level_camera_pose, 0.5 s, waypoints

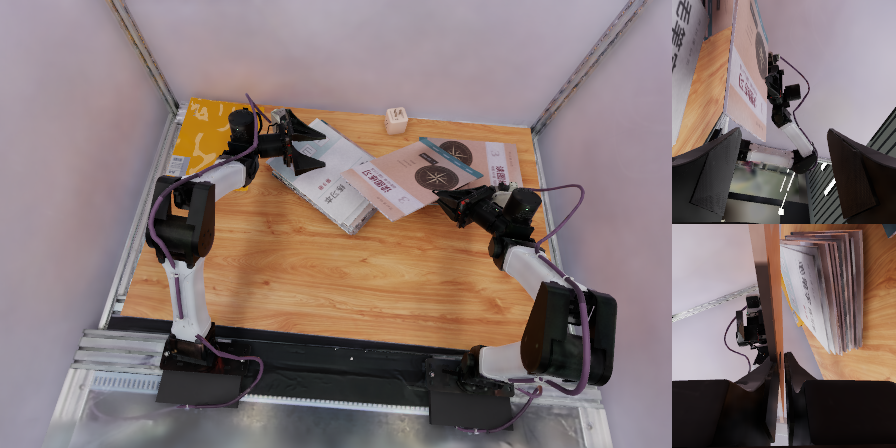R 263 752 419, -54 32 78, 2 93 -37, 6. L -25 722 521, 98 8 20, 2 -96 27, 76. Camera 921, 2 91 41, 100 -2 0
R566688355446532578502593463006 L494681380598508520502404527076

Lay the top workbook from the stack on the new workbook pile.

R551675352425520563502596472000 L496680381599504515499404527077
